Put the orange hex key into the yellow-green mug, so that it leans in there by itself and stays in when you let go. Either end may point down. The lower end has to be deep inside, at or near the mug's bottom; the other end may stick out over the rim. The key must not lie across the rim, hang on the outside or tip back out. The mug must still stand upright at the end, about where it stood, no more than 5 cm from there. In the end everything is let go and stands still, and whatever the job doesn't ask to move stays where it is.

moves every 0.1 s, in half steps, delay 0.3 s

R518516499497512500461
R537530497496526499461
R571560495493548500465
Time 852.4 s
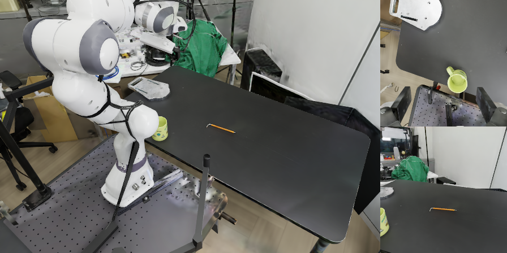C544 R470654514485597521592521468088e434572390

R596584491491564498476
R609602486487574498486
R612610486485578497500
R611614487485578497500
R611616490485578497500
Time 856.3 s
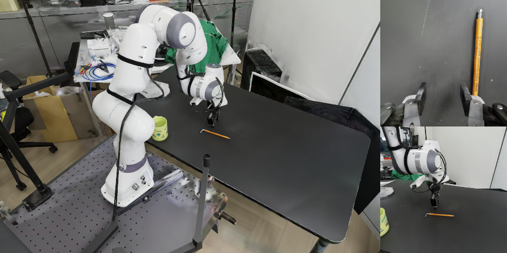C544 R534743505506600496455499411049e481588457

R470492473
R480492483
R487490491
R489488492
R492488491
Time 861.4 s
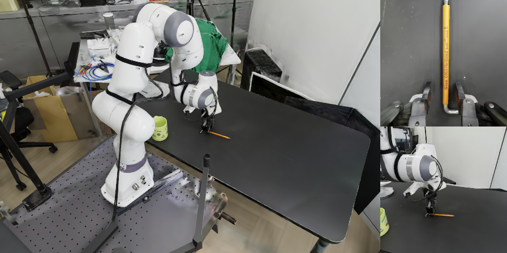C544 R527746497507600498456501410031e480586456

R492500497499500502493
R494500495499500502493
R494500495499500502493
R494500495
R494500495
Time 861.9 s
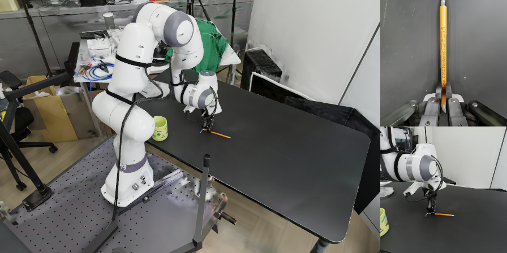C544 R527746497507600498456501410007e480586456

R494500495
R494500495
R491480496501498506493
R488460496500496510493
R474422495503492520493
R468386496507488525493
R446354493511484533493
R426336486512482538493
R399338478512478541493
R382346475511478543493
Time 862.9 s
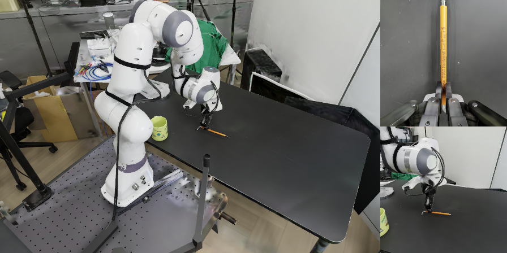C544 R521740498494600498460496408007e478582450

R370364474512476544493
R364378472512478544493
R362394471512478544493
R362406471512478544493
R360418472511478545493
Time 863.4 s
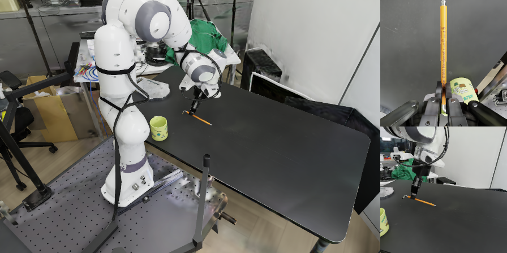C544 R496711496459591501478491403007e461571434

R356426474511478545493
R355438475510480544493
R356450476508480543493
R378466477507484535493
R398478480506486529493
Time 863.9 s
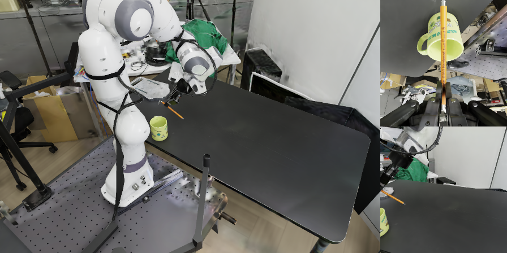C544 R469696493432573499495494400007e452568428

R430490484503492520493
R452496487502494514493
R479500492501498506493
R495502496
R506504499
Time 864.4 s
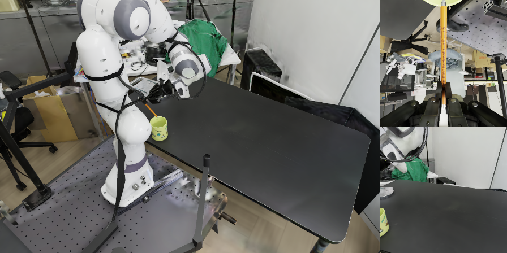C544 R446690490416554494508500400007e450568428

R510504500
R510504500
R510504500
R510504500
R510504500
R510504500
R510504500
R508504499
R506504499
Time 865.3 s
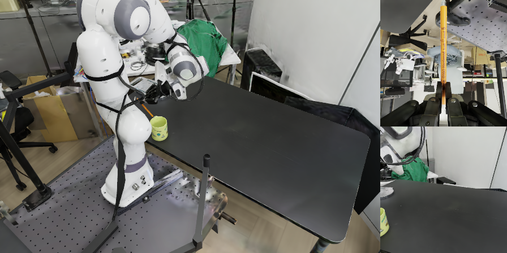C544 R443690489415552493509501400007e450568428

R504502498
hold
hold
hold
hold
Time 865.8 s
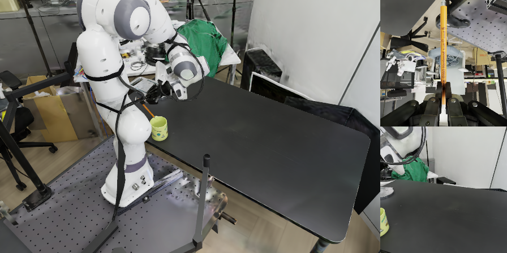C544 R444690489415552494507500400007e450568428

R504516501
R510532503
R518558503
R523582502
R526594502499498504493
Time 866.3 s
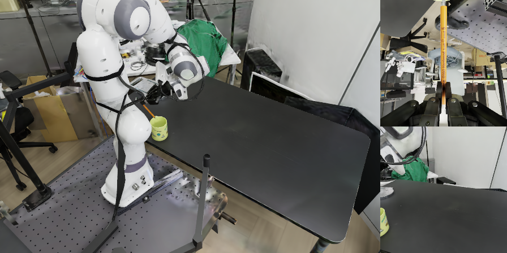C544 R445692489416554494508500400007e452568430

R528600503501496508493
R527592507503496510493
R527584507503496510493
R522570507504498508493
R518558506504498508493
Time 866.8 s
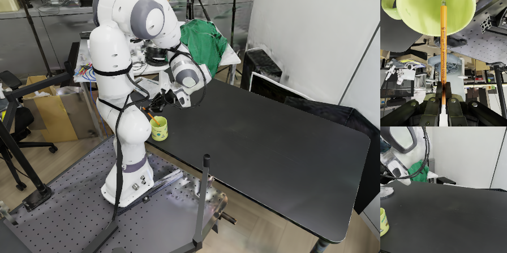C544 R449704489417556493507498400007e460571436

R513542502504498505493
R510530500504496505493
R507520500505496504493
R506512499505498504493
R504510498
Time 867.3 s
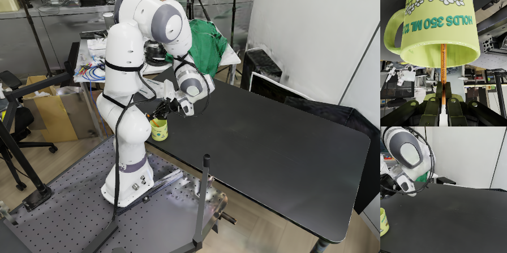C544 R452715490416554493507498400007e471576444

R502508497
R501508496
R501508496
R501508496
R500506497
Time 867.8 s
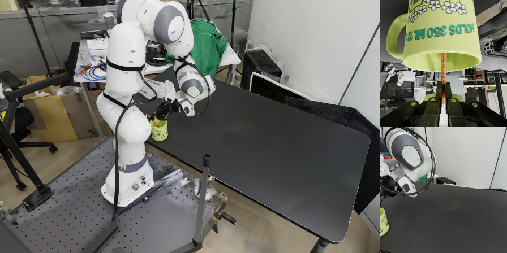C544 R453716490416554493508498400007e472577445

hold
hold
R498498503
R498496503
R496496502500500500529
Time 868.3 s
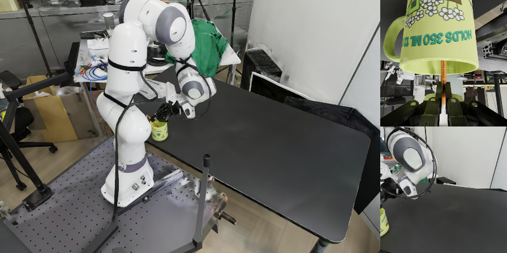C544 R453718489415553493508500400007e473578446

R496496502500500500529
R497498500500500500528
R497498500500500500518
R499498502500500500508
hold
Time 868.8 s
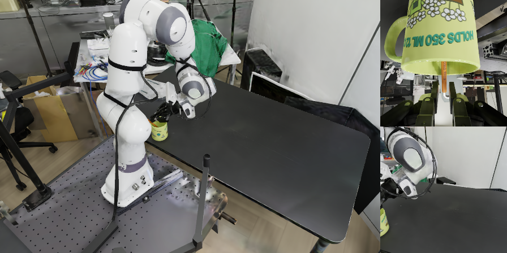C544 R453718490415553493508500400023e474578446

hold
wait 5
R512482501500500500540
R526468502500500500540
R543438502499500502540
R557414500497500500540
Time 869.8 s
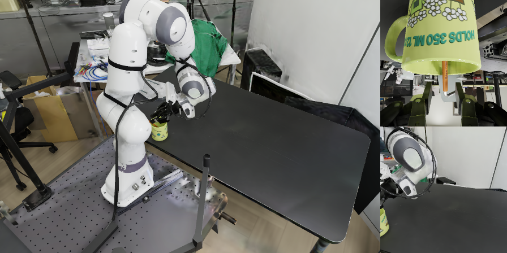C544 R453718490415553493509500400037e473578446

R560400497496498499529
R556394494495498496520
R544412490495498496510
R531432488494500498500
R517460483494500498500
